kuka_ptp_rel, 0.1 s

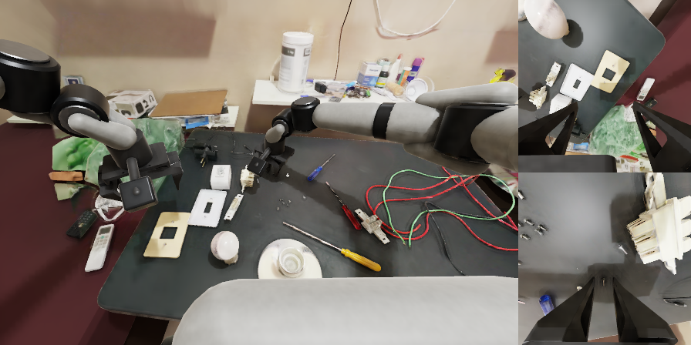R joints -64 17 -71 -75 -23 -6 -75, 532 8 18, 0 0 -100, 56 83 0, 27. L joints -104 77 -102 -106 -15 -44 -60, 339 271 155, 0 1 -100, -42 91 1, 88. Torso joints 480. Base. Camera 66 60 487, 70 -1 -71, -1 -100 0

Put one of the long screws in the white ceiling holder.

R: PTP_REL {A1 0.15, A2 -0.10, A3 -0.01, A4 0.19, A5 -0.17, A6 0.00, A7 0.13}
R: GRIP(27.8)
L: GRIP(89.2)
